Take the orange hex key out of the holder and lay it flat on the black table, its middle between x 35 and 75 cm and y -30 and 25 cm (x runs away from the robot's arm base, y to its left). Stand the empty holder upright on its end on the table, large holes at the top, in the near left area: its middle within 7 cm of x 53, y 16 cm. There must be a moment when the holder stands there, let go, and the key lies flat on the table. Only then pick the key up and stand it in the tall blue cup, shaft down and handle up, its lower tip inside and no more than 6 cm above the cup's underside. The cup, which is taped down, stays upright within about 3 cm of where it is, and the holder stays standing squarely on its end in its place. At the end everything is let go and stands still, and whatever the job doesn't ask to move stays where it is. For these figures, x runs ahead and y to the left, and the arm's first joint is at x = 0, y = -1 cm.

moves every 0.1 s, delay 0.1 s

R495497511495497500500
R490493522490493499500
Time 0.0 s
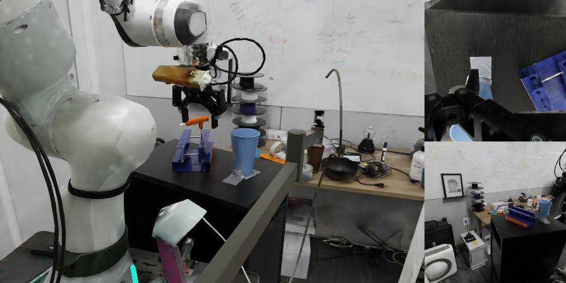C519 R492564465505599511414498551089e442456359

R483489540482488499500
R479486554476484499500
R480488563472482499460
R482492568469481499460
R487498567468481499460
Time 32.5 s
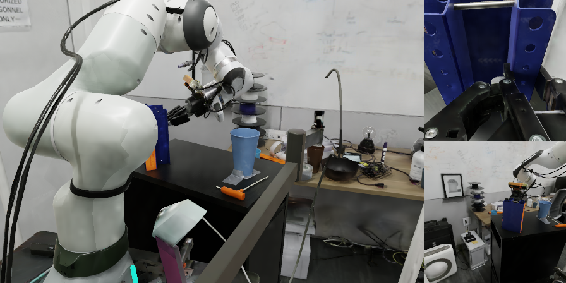C519 R455580523414543473470501595027e475499443

R500501500500500499522
R500502499500500499514
R500503499500500499505
R500503498
R501503498
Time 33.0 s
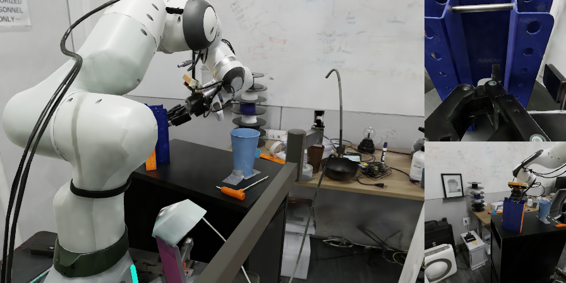C519 R454580524414543473470501595049e475499443

R501503498
R501503498
R501502498
R501502498
R501501498
R507499500
R513497502
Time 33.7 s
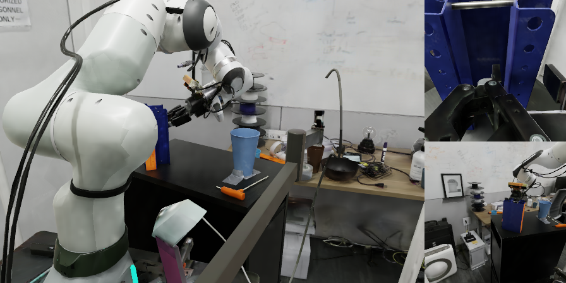C519 R455580524414543473470501596049e476499443

R523493505501499499500
R532490508502498499500
R540487504506496496488
R545487498510494493488
R547489484515492488491
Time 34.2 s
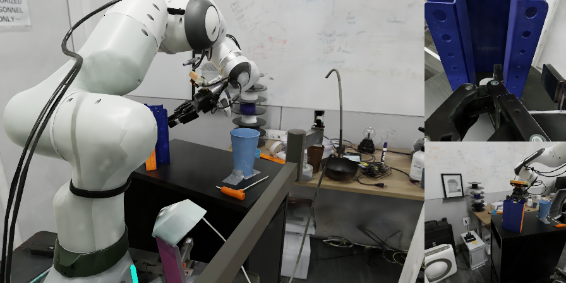C519 R465578525417550475470497595037e476497441

R546487473519490485500
R542487459522490481500
R537486447523491480500
R532490433523492478500
R527493424523492478500
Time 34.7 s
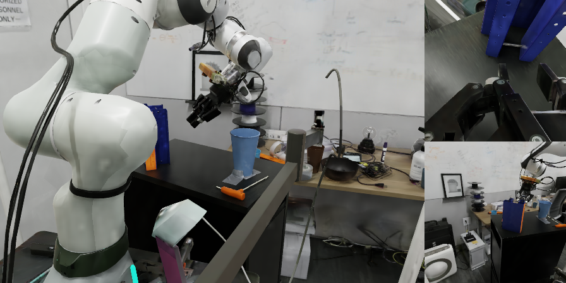C519 R485576516435574484457482588036e473481429

R522500415521493477500
R517509407519494477500
R513520403517494477500
R511528402515494477500
R512532408514493475500
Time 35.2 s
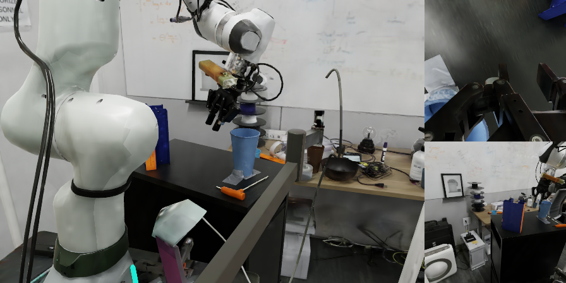C519 R500576491464593503443475578036e463460402

R516529421515493473500
R522523436516493471500
R527520446515493471500
R531520454514493470500
R534522461512493470500
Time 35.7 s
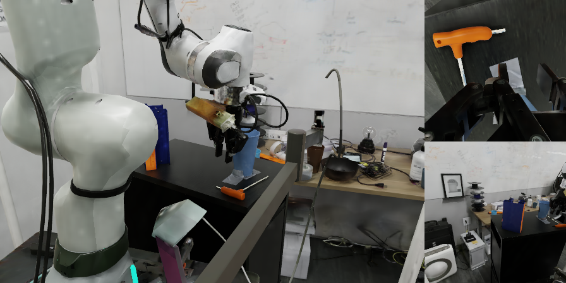C519 R510590465499598519430486570036e457454381

R531520471510494474500
R528518479507495478500
R521511491504497486500
R516507499502500493500
R512503505
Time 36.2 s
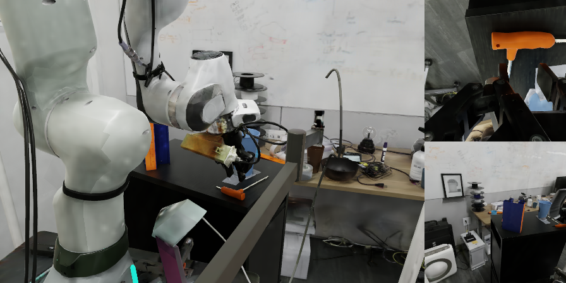C519 R516596455523593529423499563036e456454380

R510500509
R510499509
R510499508
R510499507
R509500506
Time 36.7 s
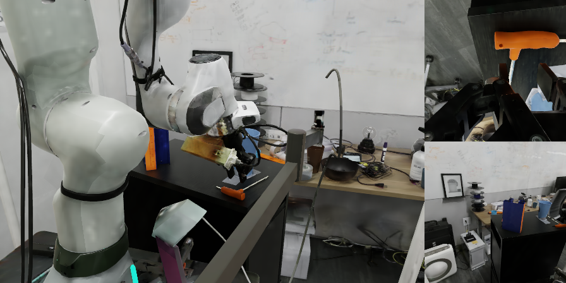C519 R518596456524592530423499564036e457454382

R505501504
R502501502
hold
hold
R499499498
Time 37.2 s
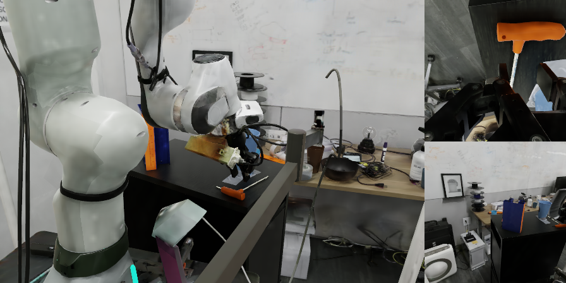C519 R519596457524592529424499565036e458455384

R499499498
R499499498
R499499498
R499499498
R499499498
R499499498
R499499498
R499499499
R499498499
R499498500
R498498500
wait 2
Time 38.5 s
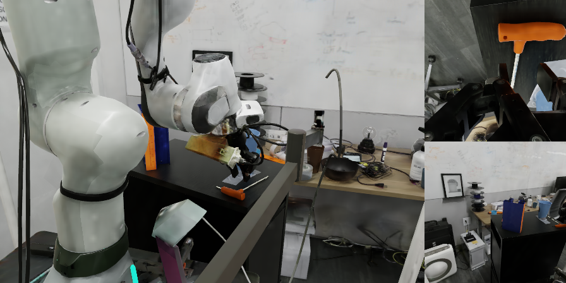C519 R520596457524593529424499565036e458455383

R498501500
R498501500
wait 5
R502506502500499499500
R503511504
R505520507500498499500
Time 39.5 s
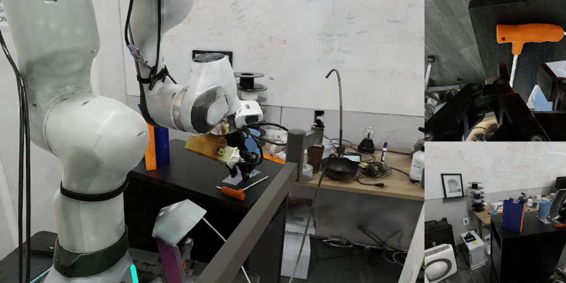C519 R518596457524593529423499564036e458455384

R508528508500497499500
R511532509
R514533511
R514528511
R514523511500498499500
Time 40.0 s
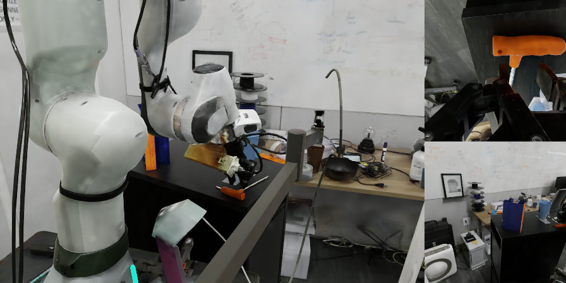C519 R518604459523593529422500563036e463457391

R512516509
R511511507
R510507506
R509505505
R508505504
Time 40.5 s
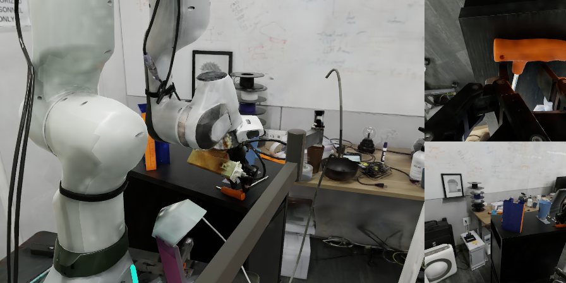C519 R520606460523593529422500562036e467458396

R508505504
R507506503
R505505502
R503503502
R501501501
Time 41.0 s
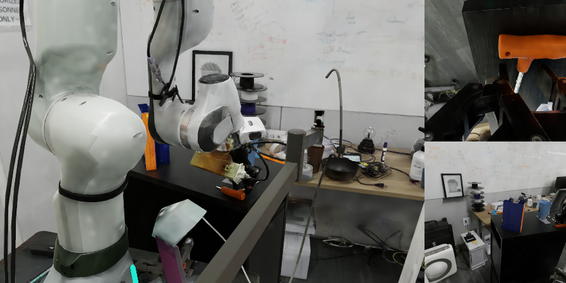C519 R522608461523593529421500562036e469459397

hold
R499498500
R499498499
R499498499
R499498499
R499498499
R499498499
R499498499
R498498499
R498498499500500500464
R498498499500500500464
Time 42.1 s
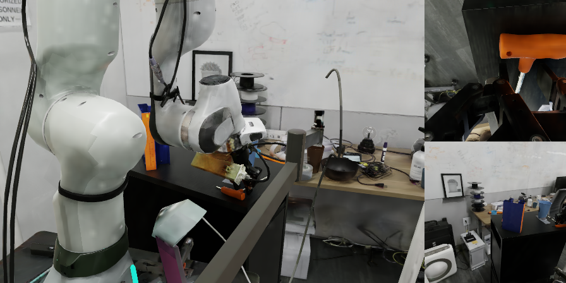C519 R522608461523593529421500562033e470460398

R498499499500500500467
R498499499500500501477
R497500499500500501486
R498500499500500501490
R499500498500500500490
